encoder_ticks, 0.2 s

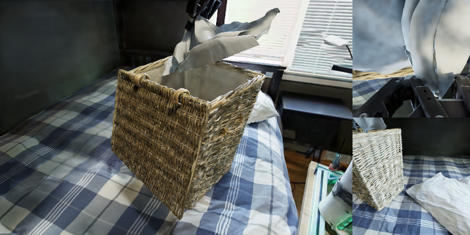R joints 0 -15 7 -100 5 111 10, 568 96 651, 41 12 -90, 4 99 15, 32. Camera 229 665 734, 49 -70 -52, -82 -58 1
2052,1880,2123,909,2103,3309,2165,32

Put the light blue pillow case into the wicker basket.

2053,1880,2123,907,2103,3310,2163,0
